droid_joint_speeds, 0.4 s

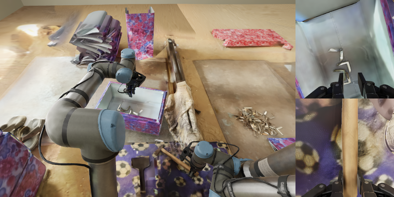R joints -28 -82 -161 -29 89 12, 222 -228 30, 2 -4 -100, 77 -64 4, 27. L joints -97 -116 -76 -77 91 114, 652 136 266, 0 0 -100, -86 51 0, 30. Camera -80 52 1005, 68 -2 -73, -3 -100 0

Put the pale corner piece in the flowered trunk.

[-0.06, -0.08, -0.02, 0.13, 0.04, -0.06, 1.00, 0.00, 0.00, 0.00, 0.00, 0.00, 0.00, 0.66]
